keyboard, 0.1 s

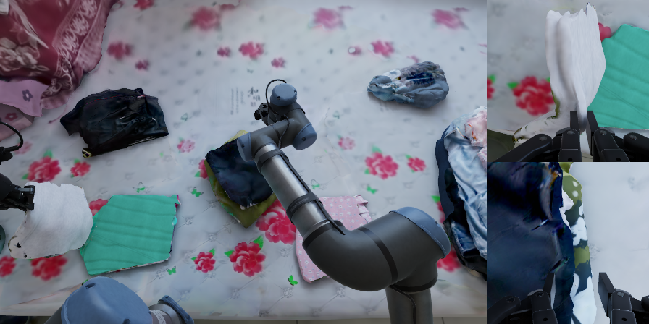R 118 947 572, 0 100 0, 84 0 55, 43. L -599 759 272, 0 100 0, 96 0 26, 9. Camera 1062, 0 88 48, 100 0 0

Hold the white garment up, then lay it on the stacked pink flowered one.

R> r6 s1 z7 L> x9
